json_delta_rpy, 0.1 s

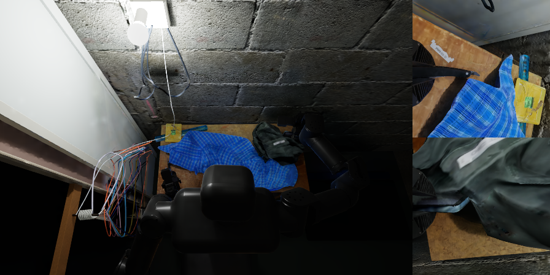R 452 -439 130, 3 -9 -100, 99 -16 4, 18. L 255 268 22, 66 19 -73, 28 -96 0, 16. Camera -36 55 1306, 37 0 -93, -1 -100 -1

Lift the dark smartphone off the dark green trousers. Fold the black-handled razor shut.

{"right": {"position": {"x": 0.0, "y": -0.1, "z": 15.9}, "rotation": {"roll": 0.1, "pitch": -0.2, "yaw": 0.0}, "grip": 0.00}, "left": {"grip": 0.09}}
